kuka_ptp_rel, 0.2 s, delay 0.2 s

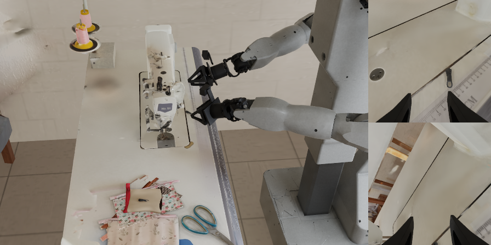R joints 8 -27 25 106 -81 17 -31, 554 -187 87, 93 -3 -38, -34 -51 -79, 40. L joints 0 14 -28 -94 4 25 14, 557 -28 49, 67 -57 -47, -66 -76 -2, 41. Torso joints -240. Base. Camera 760 1349 1129, -9 -77 -63, -99 11 0

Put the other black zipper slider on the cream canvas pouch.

R: PTP_REL {A1 0.56, A2 -3.96, A3 0.73, A4 0.84, A5 4.51, A6 -0.71, A7 0.00}
R: GRIP(42.3)
L: PTP_REL {A1 1.17, A2 -2.65, A3 -1.11, A4 3.04, A5 -0.66, A6 -0.59, A7 -1.54}
L: GRIP(41.8)
